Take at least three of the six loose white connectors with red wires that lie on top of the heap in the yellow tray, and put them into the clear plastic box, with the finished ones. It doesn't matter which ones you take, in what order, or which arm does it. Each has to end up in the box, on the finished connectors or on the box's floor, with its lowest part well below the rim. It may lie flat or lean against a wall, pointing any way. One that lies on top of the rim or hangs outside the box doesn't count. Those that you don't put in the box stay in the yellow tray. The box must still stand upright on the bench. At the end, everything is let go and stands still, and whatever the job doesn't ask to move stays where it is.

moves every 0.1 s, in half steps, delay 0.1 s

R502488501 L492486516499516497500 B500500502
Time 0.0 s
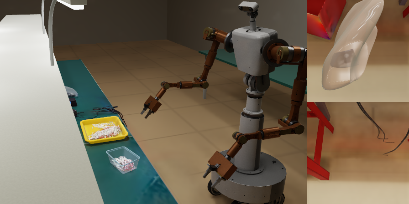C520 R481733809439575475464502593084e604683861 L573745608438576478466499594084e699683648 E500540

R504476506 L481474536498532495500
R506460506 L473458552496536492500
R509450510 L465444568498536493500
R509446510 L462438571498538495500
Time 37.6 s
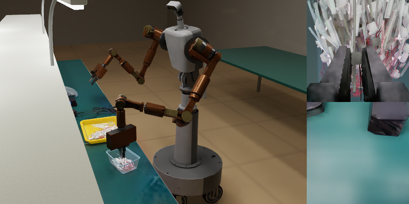C520 R379673834439575474463502593084e475680880 L460707606501600500575500567005e540655618 E500540

L500518500
L500514500
L500516500
L502510501500500500512
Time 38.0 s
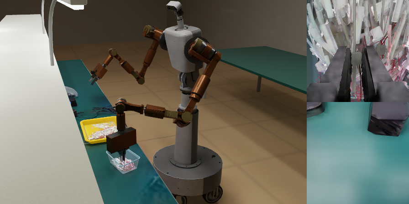C520 R379673834439575474463502593084e475680880 L460711606501600500574500567005e541656619 E500540

L500502500500500500512
hold
hold
hold
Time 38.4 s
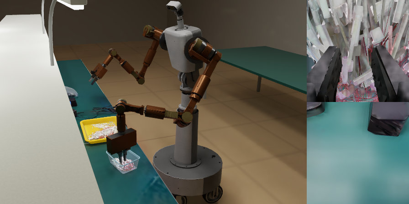C520 R379673834439575474463502593084e475680880 L460712606501600500574499567017e541656619 E500540

hold
L500480500
L500460500
L498430506500504500500
L495404509500508500500
L487398525500516500500
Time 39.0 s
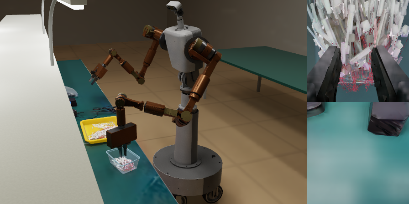C520 R379673834439575474463502593084e475680880 L460701607502600500576499565017e538654618 E500540

L479400541499522502500
L472408560499524502500
L468420571500524500500
L463428580500524500500
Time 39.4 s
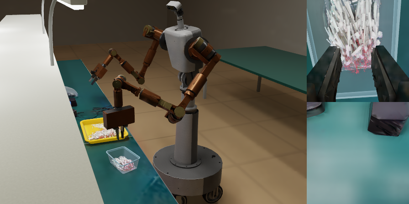C520 R379673834439575474463502593084e475680880 L456681617502600499585499552017e529648617 E500540

L461432584500524500500
L478462549500514500500
L493490513
hold
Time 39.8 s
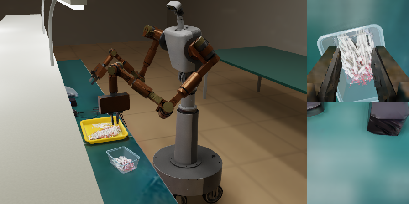C520 R379673835439575474463502593084e475680881 L449670631501600499592499540017e517644622 E500540

hold
hold
L488510515502502501500e495502507
L462534559503508499500e476502526
L433560616503514497500e455500550
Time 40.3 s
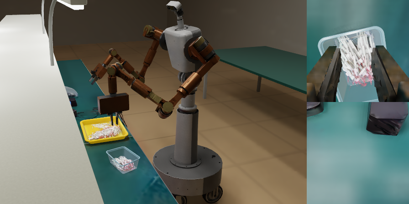C520 R379673834439575474463502593084e475680881 L447672634502600500592499539017e515644624 E500540

L417580661505520498500e438496571
L416592686503522499500e431494586
L424594698500522500500e429488598
L439588688497520501500e434484600
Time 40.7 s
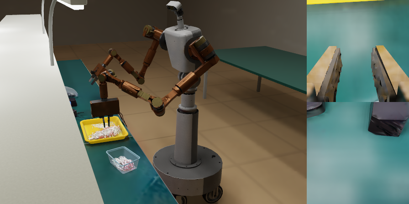C520 R379673834439575474463502593084e475680880 L431690668503600502597496526017e504644639 E500540

L453572660497516503500e446484591
L466554619496512505500e462486571
L481530572499508504500e478490543
L493510525e492496516
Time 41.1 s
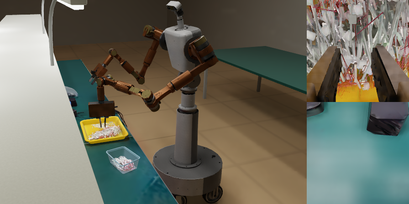C520 R379673835439575474463502593084e475680881 L421705699501600500599499514017e493641656 E500540

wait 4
L501504503
L501506503
L499506502
L499506502
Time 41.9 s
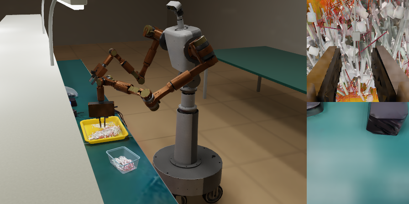C520 R380673835439575474464502593084e475680881 L420706701501600500599499514017e492640658 E500540

L501508503
L501508503
L499508502
L499506502497502501500
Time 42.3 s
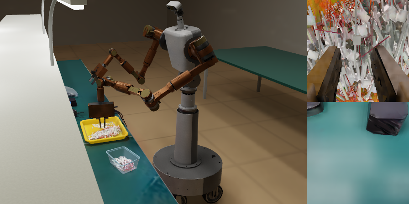C520 R380673835439575474464502593084e475680881 L420707701501600500599499514017e492641658 E500540

L501506503
L501508503
L500506500
L500506500
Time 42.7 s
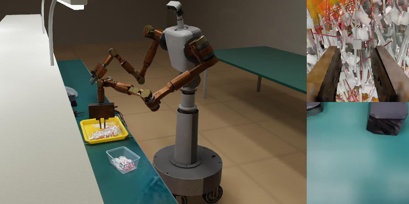C520 R380673835439575474464502593084e475680881 L420708701500600499599500513017e492641659 E500540

L500506500
L500508500
L500508500
L502508501
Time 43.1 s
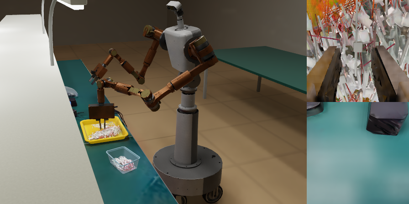C520 R380673835439575474464502593084e475680881 L420710701500600499599500513017e493641659 E500540

L500504500
L500504500
L500508500
L500508500
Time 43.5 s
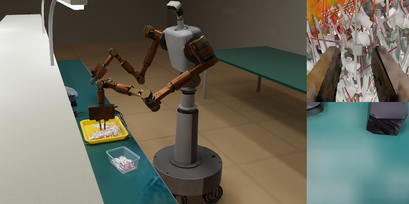C520 R379673835439575474464502593084e475680881 L420711701500600499599500513017e493642659 E500540

L502508501
L500508500
L500508500
L500504500
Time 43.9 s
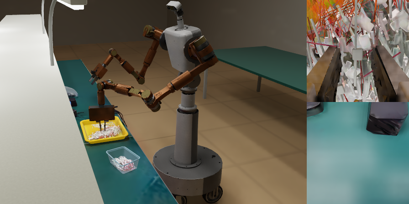C520 R379673835439575474464502593084e475680881 L420712701500600499599500513017e493642660 E500540

L500504500
L500506500
L500506500
L500500500
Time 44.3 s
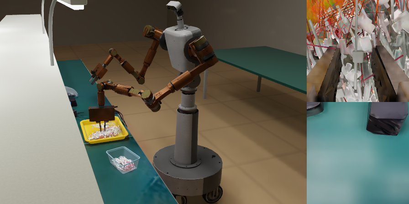C520 R379673835439575474463502593084e475680881 L420713701500600499599500513017e493642660 E500540

L500500500
hold
hold
L500502500500500500489
L500502500500500500489
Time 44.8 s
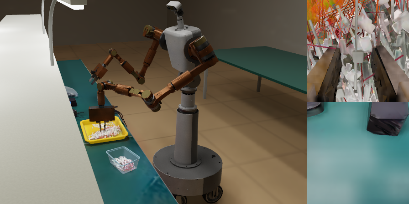C520 R379673834439575474463502593084e475680881 L420713701499600499599501513012e493643660 E500540

hold
hold
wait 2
L502488501
L502478501
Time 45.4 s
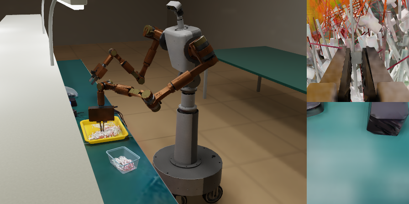C520 R379673835439575474463502593084e475680881 L420713701499600499599501513005e493642660 E500540

L502452494500496500500
L505428491500492500500
L509412474500484500500
L517402457500478500500
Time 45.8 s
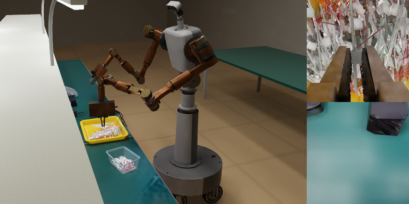C520 R379673835439575474463502593084e475680881 L422702699501600498598500518005e493640656 E500540

L525410441500476500500
L530422426500476500500
L533428418500476500500
L536434415500476500500
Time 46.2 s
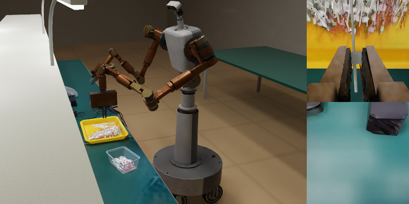C520 R379673835439575474464502593084e475680881 L427682686501600498594500535005e494636645 E500540

L519466452499486502500
L504494489
hold
hold
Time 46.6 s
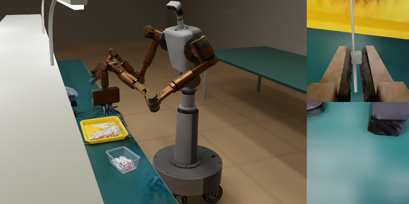C520 R379673834439575474463502593084e475680881 L431676677500600498590501544005e498635637 E500540

hold
L502506484503498499500e509508493
L512524438504494499500e537528475
L529544383506486500500e572550454
L551564331506480500500e602564439
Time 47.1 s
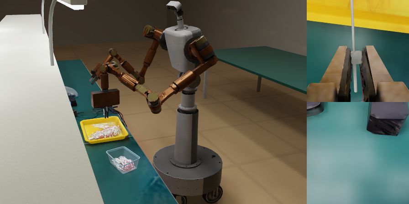C520 R380673835439575474464502593084e475680881 L432679669500600501589500546005e503639634 E500540

L577570298504476499500e623564433
L602566283499474497500e631554434
L612558298495476496500e626540445
L601538334494480498500e604526458
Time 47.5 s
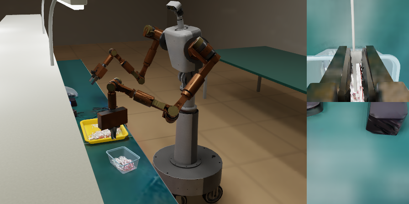C520 R380673835439575474464502593084e475680881 L449692626500600502580499561005e526650621 E500540

L570522398494488498500e566514477
L530510462e527506490
L506504494
hold
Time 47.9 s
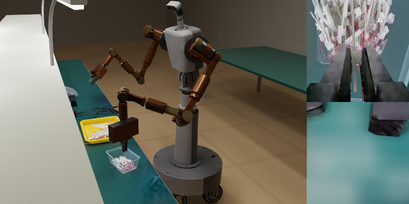C520 R379673834439575474463502593084e475680880 L463697607501600499574500567005e540654616 E500540

hold
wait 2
L497512501
L497524501
L497526503
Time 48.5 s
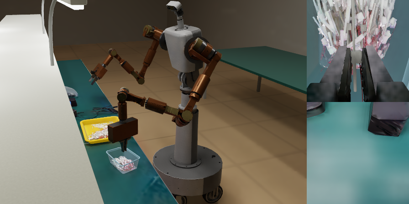C520 R379673834439575474463502593084e475680880 L462698607500600499574500567005e540654616 E500540

L499528502
L499528502
L499518502502498501500
L499518502
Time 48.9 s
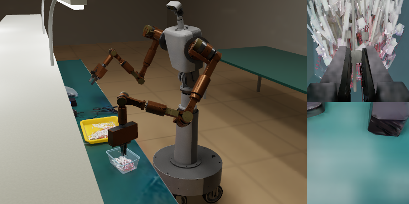C520 R379673834439575474463502593084e475680880 L462703608501600499574500567005e541655618 E500540

L499526502
L500528500
L500528500
L499520502
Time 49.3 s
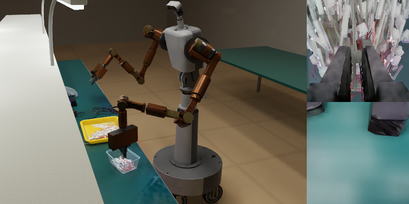C520 R379673834439575474463502593084e475680880 L461708608500600500574500567005e542657619 E500540

L499514502
L500514500
L500510500500502500513
L500504500500502500513
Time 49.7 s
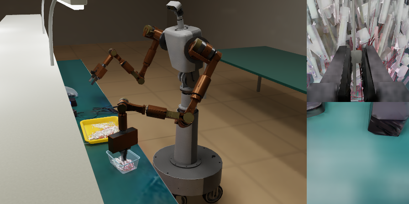C520 R379673834439575474463502593084e475680880 L461711608500600500574500567010e543657619 E500540

hold
hold
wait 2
L500480500
L500460500
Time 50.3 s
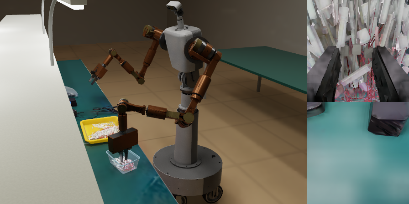C520 R379673834439575474463502593084e475680880 L462711608501600500575500567018e543657619 E500540

L496430505
L493404508
L478398520500500500540
L467400533500500500540
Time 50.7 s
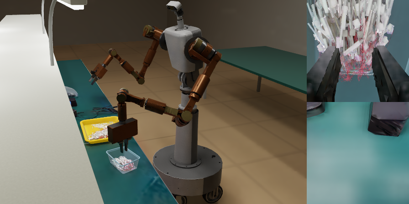C520 R379673834439575474463502593084e475680880 L461696609501600500574499567028e538653617 E500540

L456406546500500500540
L446412555499500502526
L467452533499500502510
L490488509
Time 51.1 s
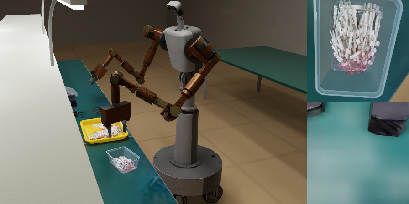C520 R379673834439575474463502593084e475680880 L452677619500600500574500567083e525648619 E500540

hold
hold
hold
hold
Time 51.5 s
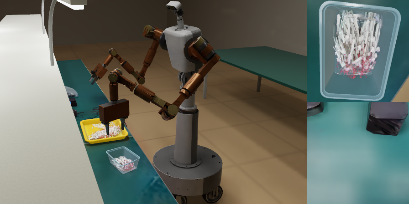C520 R379673835439575474464502593084e475680881 L450676620500600500575500567084e522647620 E500540

hold
hold
hold
hold
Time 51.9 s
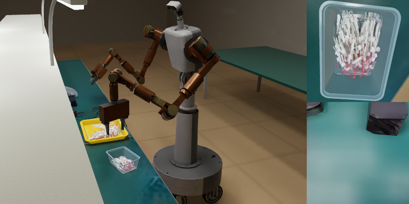C520 R379673835439575474464502593084e475680881 L450676620500600500575500567084e522647620 E500540

hold
hold
hold
hold
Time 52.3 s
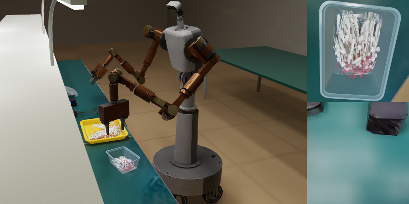C520 R379673835439575474464502593084e475680881 L450676620500600500575500567084e522647620 E500540

hold
hold
hold
hold
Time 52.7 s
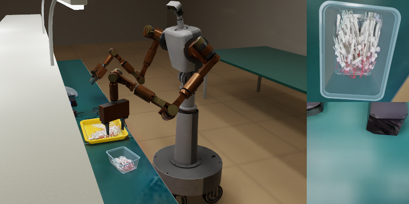C520 R379673835439575474464502593084e475680881 L450676620500600500575500567084e522647620 E500540

done
